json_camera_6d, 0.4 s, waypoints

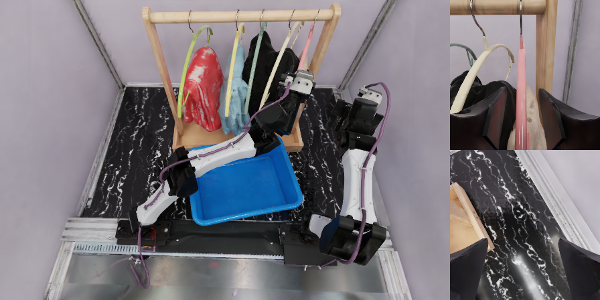R 425 -88 854, 42 -40 81, 87 42 -25, 88. L 218 -231 718, 32 -95 3, 94 31 -16, 40. Camera 972, -1 -50 -87
{"right": {"position": [0.425, -0.088, 0.854], "rotation": [0.236, -0.815, -0.530, 0.875, 0.415, -0.250], "gripper": 0.088}, "left": {"position": [0.218, -0.231, 0.718], "rotation": [-0.138, -0.081, -0.987, 0.939, 0.307, -0.157], "gripper": 0.040}}

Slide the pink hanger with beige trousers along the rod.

{"right": {"position": [0.425, -0.088, 0.854], "rotation": [0.236, -0.815, -0.530, 0.874, 0.416, -0.250], "gripper": 0.088}, "left": {"position": [0.219, -0.233, 0.729], "rotation": [-0.159, -0.068, -0.985, 0.939, 0.298, -0.172], "gripper": 0.040}}
